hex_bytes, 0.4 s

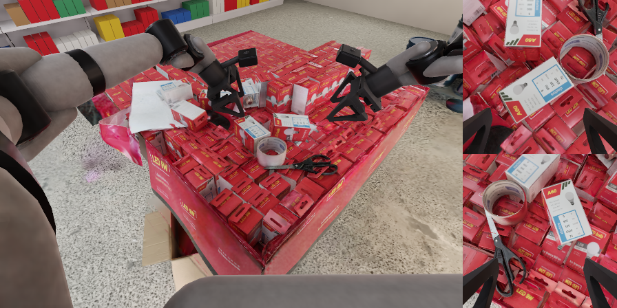R 244 326 460, -59 77 25, 37 -2 93, 77. L 19 347 514, 61 80 2, -2 5 -100, 84. Base. Camera 500, -1 73 69, 100 1 0

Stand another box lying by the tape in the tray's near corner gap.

7F387C7FB7B17FD8732579A6715B9F7A280D842227800800800
